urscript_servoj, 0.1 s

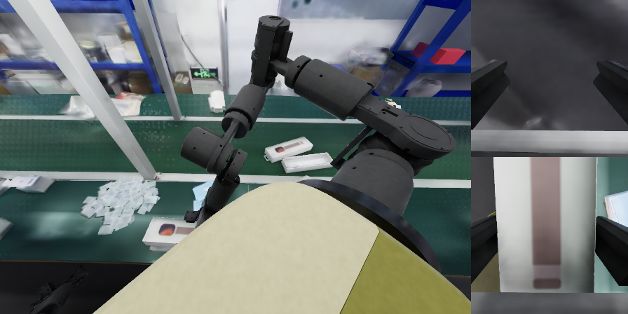R joints 7 90 -2 -116 77 74 76, 295 -55 74, 19 31 -93, 68 -72 -10, 74. L joints -79 -91 105 -100 18 45 -22, 588 402 -173, 72 -1 -69, 2 -100 3, 78. Torso joints 0. Base. Head -42 49. Camera 101 -42 609, 49 -44 -75, -67 -74 0
servoj([0.1248, 1.5691, -0.0373, -2.0208, 1.3467, 1.2892, 1.3347]) # right
rq_move(12) # right
servoj([-1.3804, -1.5944, 1.8248, -1.7515, 0.3129, 0.7912, -0.3807]) # left
rq_move(0) # left
set_torso([0.000])
set_base([0.000, 0.000, 0.0000])
set_head([-0.7410, 0.8507])

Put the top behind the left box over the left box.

servoj([0.1349, 1.6591, -0.0639, -1.9977, 1.3176, 1.3364, 1.3833]) # right
rq_move(23) # right
set_head([-0.7391, 0.8488])
